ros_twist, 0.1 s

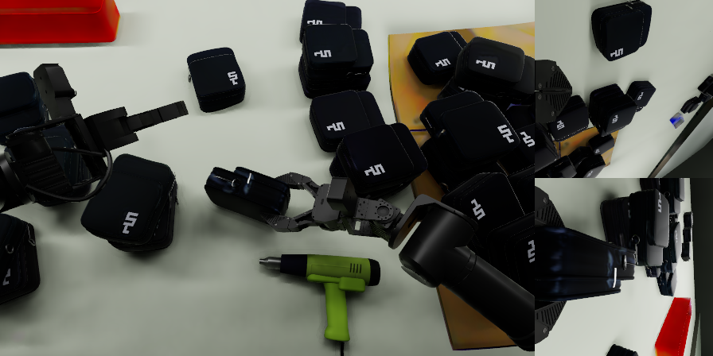R 403 52 86, 25 87 -43, 96 -28 0, 73. L 510 221 268, 66 -55 -52, -15 -77 62, 0. Camera 160 47 779, 39 1 -92, 3 -100 0

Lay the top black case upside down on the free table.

right_twist: {linear: {x: 0.000, y: 0.000, z: 0.000}, angular: {x: 0.00, y: 0.00, z: 0.00}}
right_gripper: {position: 0.033}
left_twist: {linear: {x: 0.000, y: 0.000, z: 0.000}, angular: {x: 0.00, y: 0.00, z: 0.00}}
left_gripper: {position: 0.000}
